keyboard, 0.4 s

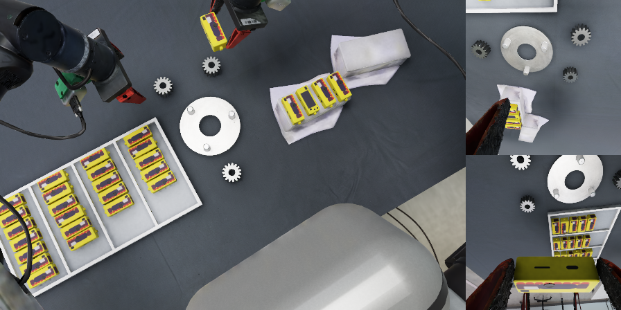R -21 639 331, -37 91 -20, 39 -5 -92, 60. L -175 676 259, 30 95 11, -47 5 88, 86. Camera 919, 0 98 18, 100 0 0

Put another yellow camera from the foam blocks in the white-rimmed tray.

R> a99 f50 s42 i1 q3 l1 x12
